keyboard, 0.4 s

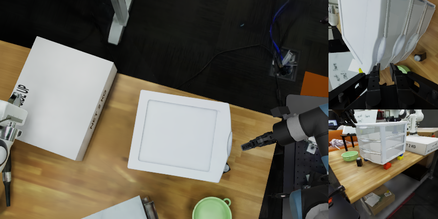R 273 1172 68, -73 62 -28, 60 78 15, 21. Camera 1491, -1 99 16, 100 1 0

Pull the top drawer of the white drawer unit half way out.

> a3 f5 w2 k2 e1 j4
